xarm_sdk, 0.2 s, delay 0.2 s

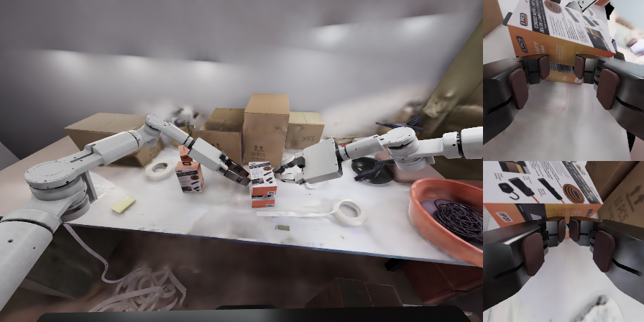R 621 -151 102, 36 67 -65, 93 -24 27, 23. L 600 -16 105, -11 -79 -61, -97 -5 24, 51. Base. Camera 56 2 638, 79 1 -62, -1 -100 -2
right.set_servo_cartesian([621.2, -150.6, 102.5, 157.7, -45.1, 91.7])
right.set_gripper_position(196)
left.set_servo_cartesian([600.3, -16.0, 104.8, 158.3, -49.1, -70.1])
left.set_gripper_position(422)
base.move(0.0, 0.0, 0.0)

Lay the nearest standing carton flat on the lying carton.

right.set_servo_cartesian([622.1, -151.9, 101.4, 157.7, -45.1, 91.7])
right.set_gripper_position(200)
left.set_servo_cartesian([601.2, -17.3, 104.1, 157.8, -48.9, -69.7])
left.set_gripper_position(419)
